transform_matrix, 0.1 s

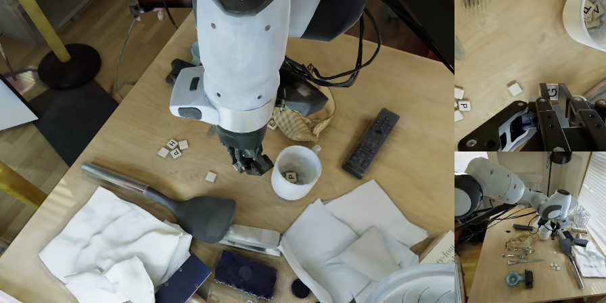R 721 21 107, 0 2 -100, 81 59 1, 17. Camera 961 -1 596, -47 0 -88, 0 100 0
matrix: -0.593 0.805 -0.005 0.721 0.805 0.593 0.025 0.021 0.023 0.011 -1.000 0.107; gripper: 0.017

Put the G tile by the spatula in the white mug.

matrix: -0.727 0.686 -0.008 0.719 0.686 0.727 -0.004 0.052 0.003 -0.009 -1.000 0.125; gripper: 0.000
